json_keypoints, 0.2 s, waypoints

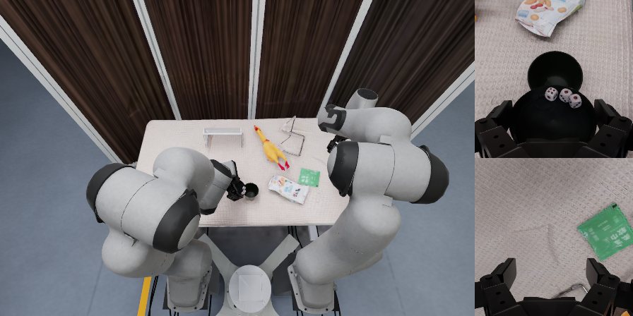R 503 -400 171, 0 0 -100, -63 78 0, 72. L 323 44 108, 9 -54 -84, -98 -18 0, 81. Camera -126 37 1099, 52 2 -85, 1 -100 -1
{"right": {"points": [503.4, -400.2, 291.2, 532.5, -436.0, 171.2, 474.5, -364.8, 171.1]}, "left": {"points": [311.5, 109.0, 208.0, 273.2, 35.4, 107.7, 372.5, 53.1, 107.5]}}

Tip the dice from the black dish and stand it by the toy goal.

{"right": {"points": [503.4, -400.2, 291.1, 532.3, -436.2, 171.2, 474.3, -365.0, 171.1]}, "left": {"points": [317.5, 64.9, 223.2, 293.3, 24.3, 108.8, 353.2, 35.1, 108.5]}}
